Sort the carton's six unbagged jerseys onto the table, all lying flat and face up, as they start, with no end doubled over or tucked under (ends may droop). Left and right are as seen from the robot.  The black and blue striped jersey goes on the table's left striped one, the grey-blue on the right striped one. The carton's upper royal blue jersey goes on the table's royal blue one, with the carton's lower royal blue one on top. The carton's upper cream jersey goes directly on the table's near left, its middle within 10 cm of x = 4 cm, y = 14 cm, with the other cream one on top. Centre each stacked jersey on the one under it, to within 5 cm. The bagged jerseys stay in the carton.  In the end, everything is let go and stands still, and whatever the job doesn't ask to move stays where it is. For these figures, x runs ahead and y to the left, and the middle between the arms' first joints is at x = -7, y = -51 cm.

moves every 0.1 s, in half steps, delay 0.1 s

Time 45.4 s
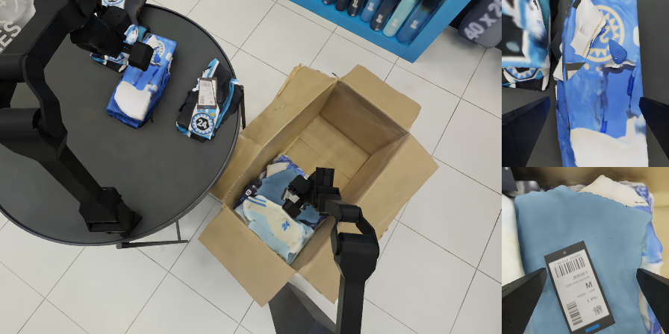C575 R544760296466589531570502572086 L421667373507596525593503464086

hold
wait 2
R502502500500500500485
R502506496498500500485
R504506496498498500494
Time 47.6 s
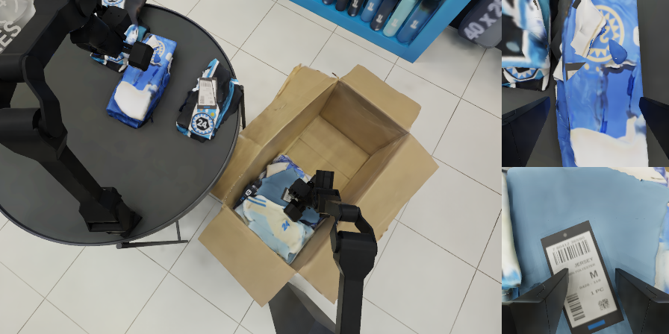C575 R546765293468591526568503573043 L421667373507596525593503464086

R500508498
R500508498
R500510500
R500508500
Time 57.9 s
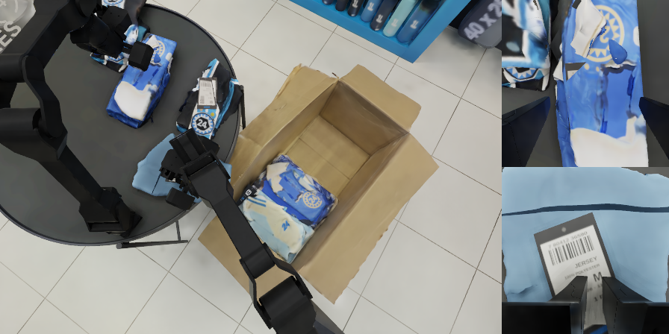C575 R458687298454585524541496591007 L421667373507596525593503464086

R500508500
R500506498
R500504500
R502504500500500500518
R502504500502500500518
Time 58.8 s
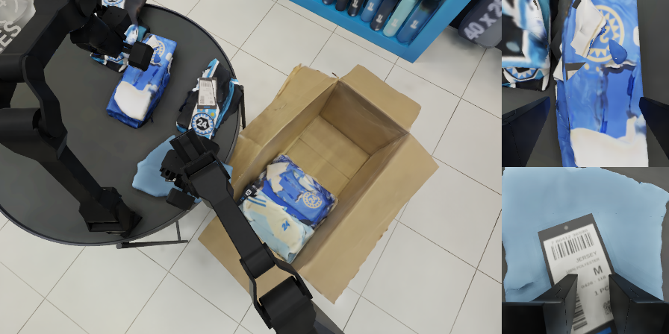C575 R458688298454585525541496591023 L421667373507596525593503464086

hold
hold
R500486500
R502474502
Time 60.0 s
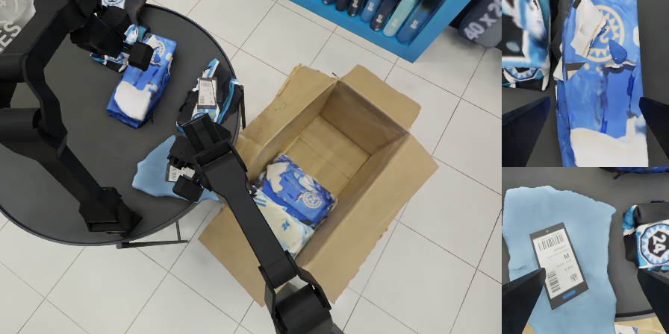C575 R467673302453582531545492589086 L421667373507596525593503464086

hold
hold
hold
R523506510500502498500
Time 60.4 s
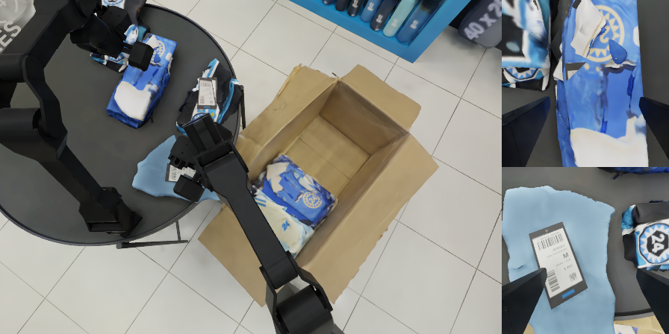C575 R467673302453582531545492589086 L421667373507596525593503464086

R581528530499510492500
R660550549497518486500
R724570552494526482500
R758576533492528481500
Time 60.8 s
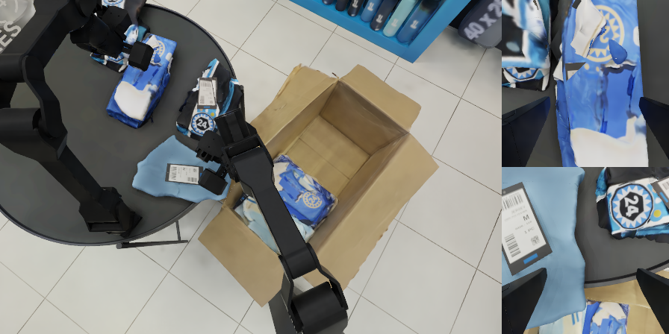C575 R494681309462586534553491584086 L421667373507596525593503464086

R758578505490528483500
R735570477488526485500
R685554464489522489500
R612534471493512493500
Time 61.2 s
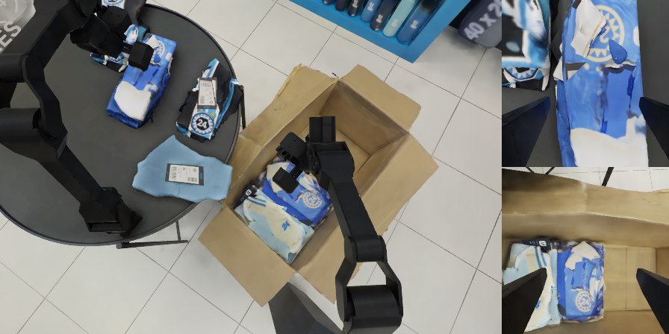C575 R541694306477592532567491574086 L421667373507596525593503464086

R543514488
R504502498
hold
hold
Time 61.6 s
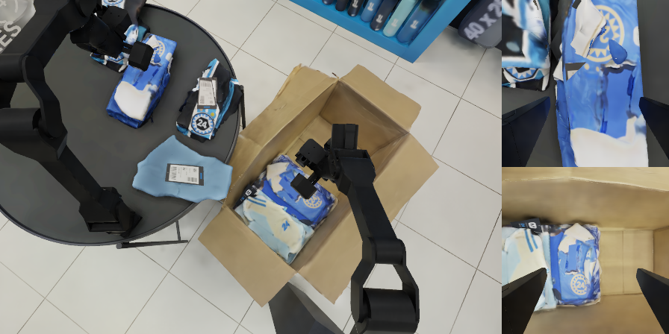C575 R546696305479593532567490573086 L421667373507596525593503464086

hold
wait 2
L511502493500506500500
L545506471498524504500
L588512439495548507500
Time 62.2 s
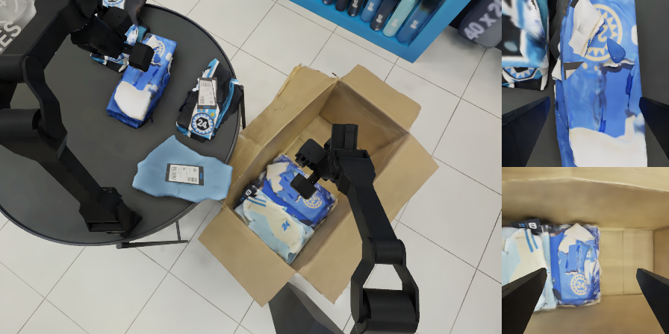C575 R546696305479592532568490573086 L424667371507597525591504458086

L621520404491570509500
L634526370491586511500
L629532341491596511500
L611538320491604511500
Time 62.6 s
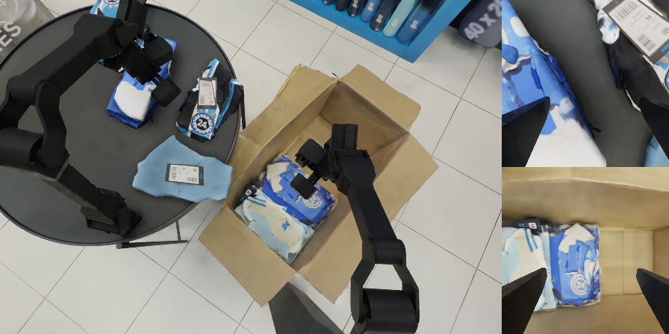C575 R546696305479592532568490573086 L449672346512598513554504416086

L582542313491606511500
L552544316493602511500
L524546333493592509500
L504540361493580507500
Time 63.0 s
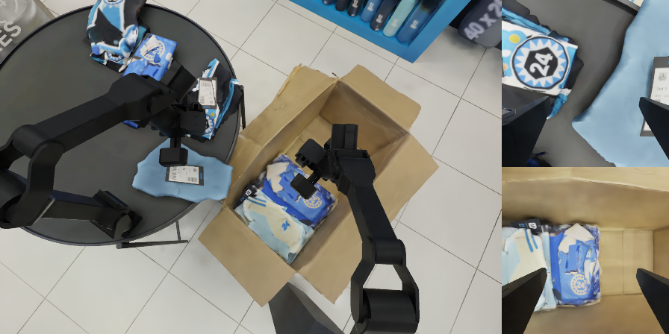C575 R546696305479592532568490573086 L461679310510599499485500401086

L492532396494562505500
L492520438498536502500
L496508476500514500500
L500502496
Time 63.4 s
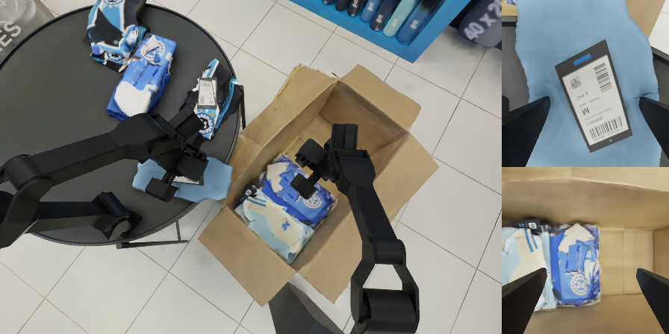C575 R546696305479592532568490573086 L459683295507600493457497410086

hold
hold
hold
L500502502500500502460
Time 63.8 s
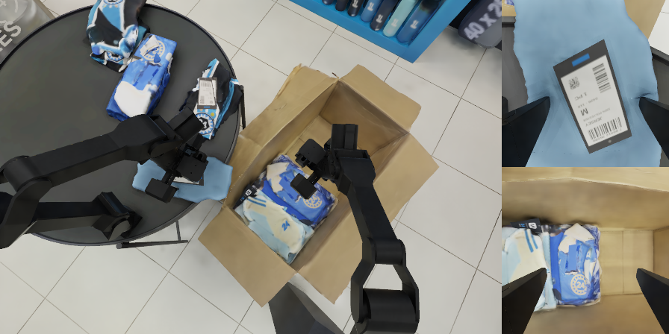C575 R546696305479592532568490573086 L459683296507600494458497410086

L502504504500500502460
L503506506500500500473
L503508506500500500494
L503508506500500500508
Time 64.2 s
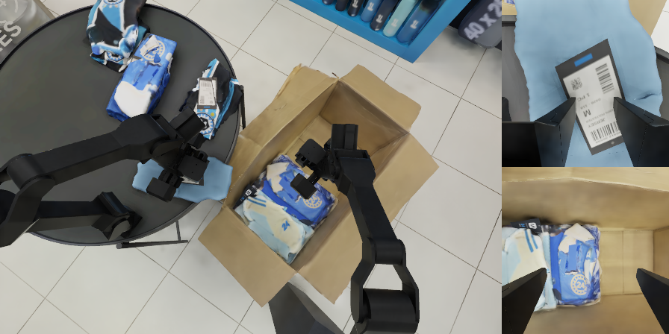C575 R546696305479592532568490573086 L459684297507600494458497409046

L500506502
L500506502
L500508502
L500510500
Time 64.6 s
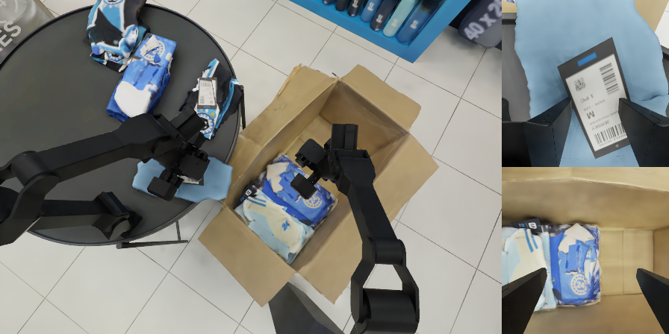C575 R546696305479592532568490573086 L460686297507600494457497410043

L500510500
L500510500
L500510500
L500510500
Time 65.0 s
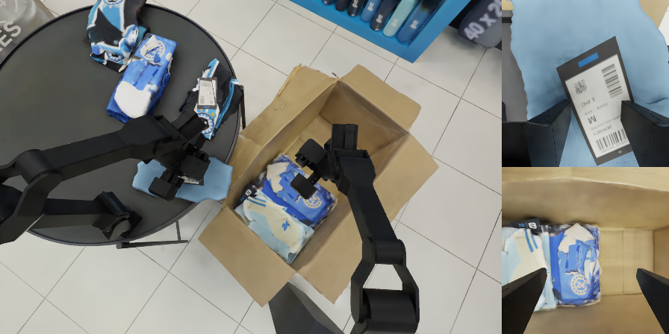C575 R546696305479592532568490573086 L460688297507600494457497410043

L500510498
L500510500
L500510500
L500510500
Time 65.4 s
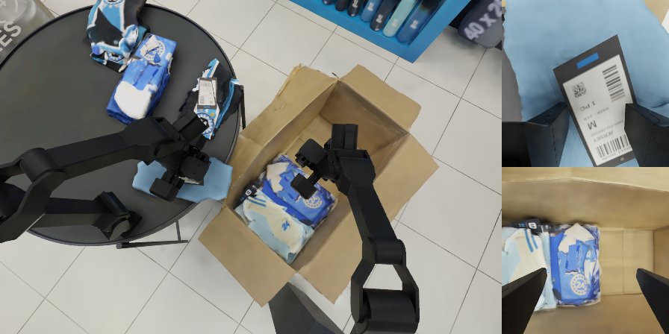C575 R546696305479592532568490573086 L460689297507600494457497410043

L500508500
L500508500
L500500500
L500500500
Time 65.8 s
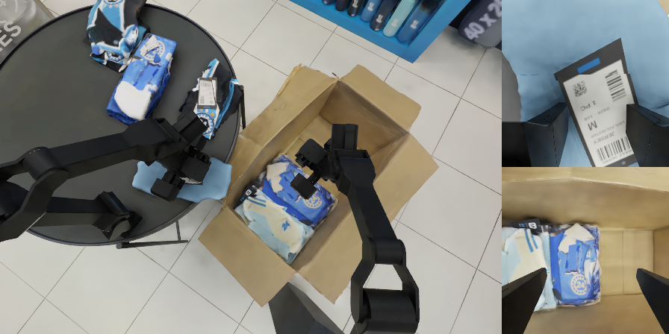C575 R546696305479592532568490573086 L460690297507600494457498410043

hold
hold
hold
L500500500500500500460
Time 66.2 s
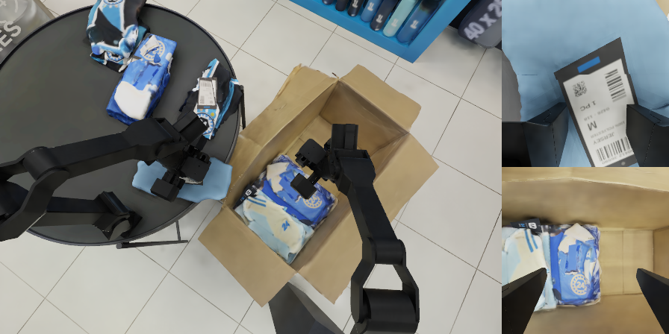C575 R546696305479592532568490573086 L460690297507600494457497410043

L500500500500500500460
L500502498500500500471
L500502500500500500492
L500500500500500500493
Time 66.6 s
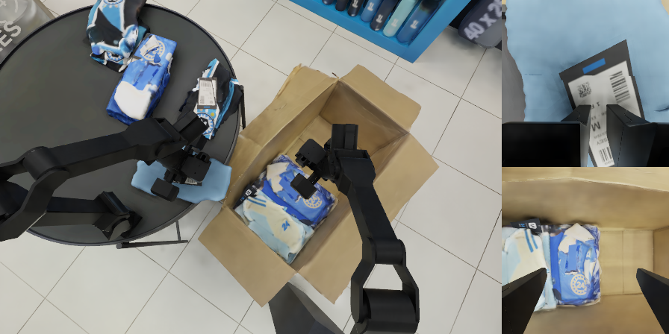C575 R546696305479592532568490573086 L460690297507600494457498410007

L498500498500500500494
L500500500500500500494
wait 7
L500482500
L500466500
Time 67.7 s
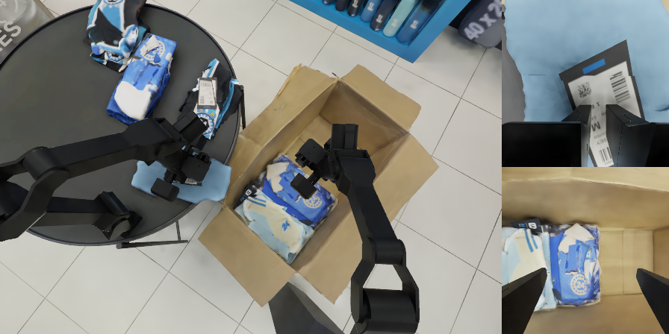C575 R546696305479592532568490573086 L460690297507600494457498410006

L505438506500496498494
L507420509502492498494
L512422521502486500494
L513434527502480500494
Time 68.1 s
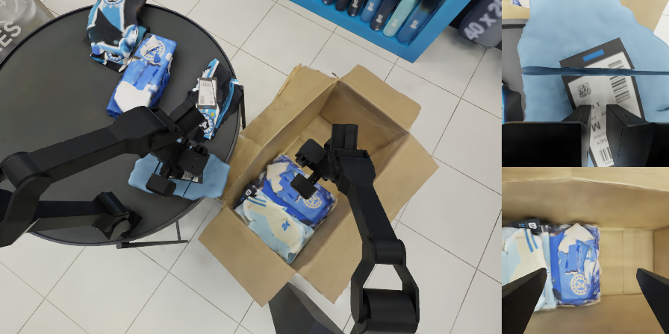C575 R546696305479592532568490573086 L461676299507600494461497408006

L511458525502482500494
L510476519500486500494
L505490510500494500494
L503494506
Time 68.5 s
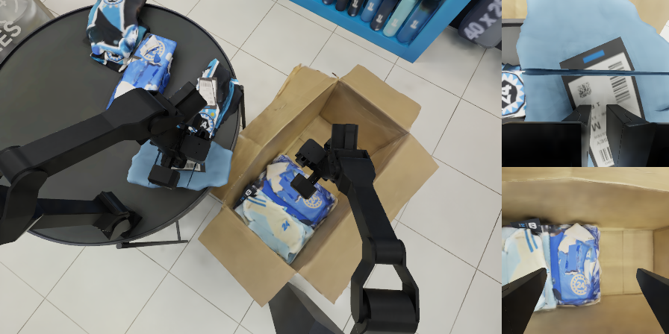C575 R546696305479592532568490573086 L463671303507600495471497404006

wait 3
L502498504502496500494
L505496514500488500494
L513494529500478500494
L516492543500468502494
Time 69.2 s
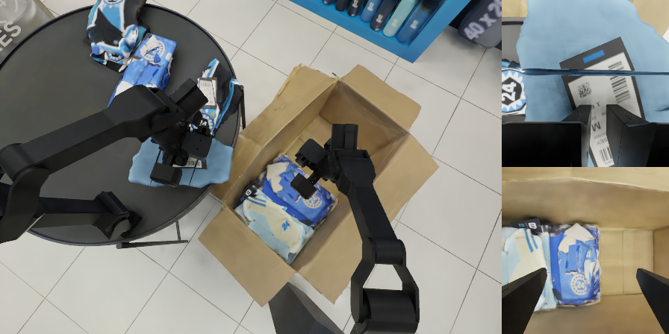C575 R546696305479592532568490573086 L464671305507600495478497403006

L521492554500458502494
L523494566502450502494
L523496574502444500494
L524498582502440500494
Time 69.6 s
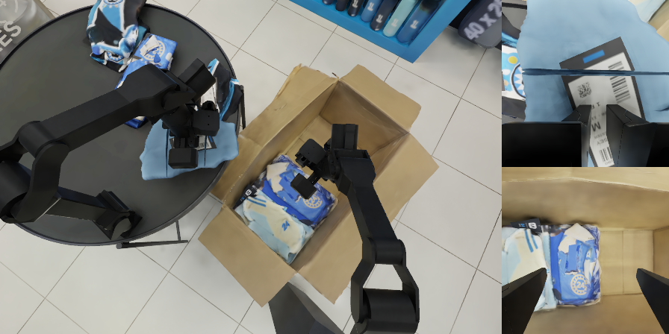C575 R546696305479592532568490573086 L468670317506600498511498401006

L521504586500438500494
L519508589500436500494
L515512587500436500494
L510514585502438500494
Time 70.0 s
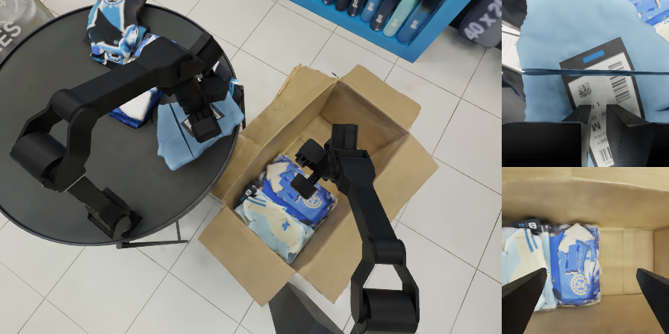C575 R546696305479592532568490573086 L472672334505600501553498415006

L508516582502442498494
L503518574502446498494
L500516566502452498494
L499516554502462500494
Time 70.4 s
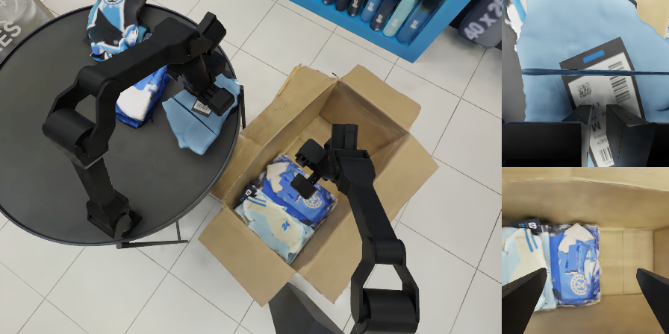C575 R546696305479592532568490573086 L473676349504600504580499441006

L498512540502472500494
L498506522502484498494
L501502510500492498494
hold
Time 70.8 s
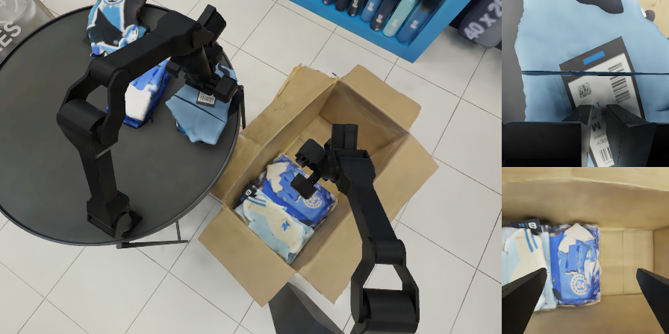C575 R546696305479592532568490573086 L473678354503600505588500452006

hold
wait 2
L500500500
L498506500500500502494
L500510500
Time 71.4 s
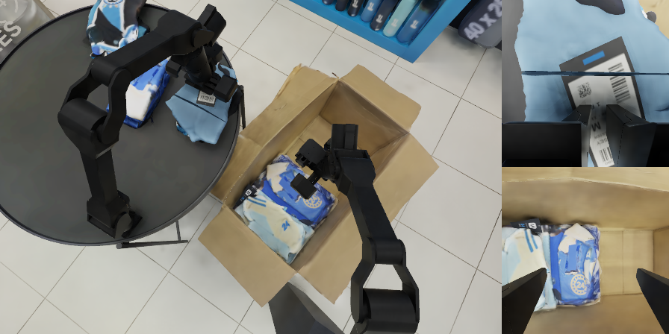C575 R546696305479592532568490573086 L473679354503600505588500452006

L500510500
L500508500
L500510500
L500510500
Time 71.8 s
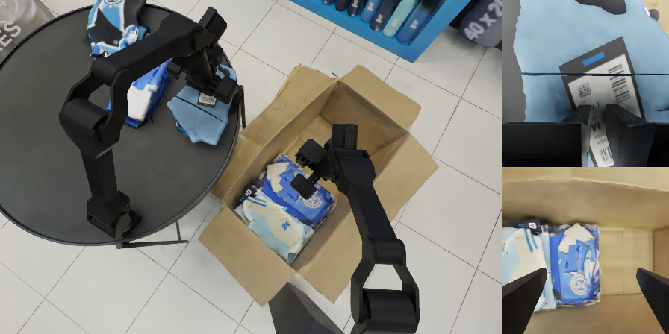C575 R546696305479592532568490573086 L473680354503600505588500452006

L498510500
L498510500
L500510500
L500510500
